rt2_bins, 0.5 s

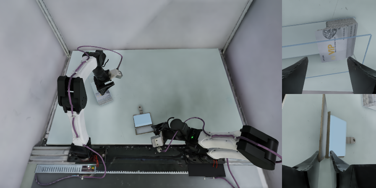R 131 -42 51, 20 87 -46, 69 21 69, 16. L 373 261 73, -5 -16 -99, -92 -37 11, 66. Camera -173 0 944, 51 3 -86, 1 -100 -2

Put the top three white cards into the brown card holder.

0 128 128 128 128 128 128 210 126 128 117 130 128 129 47
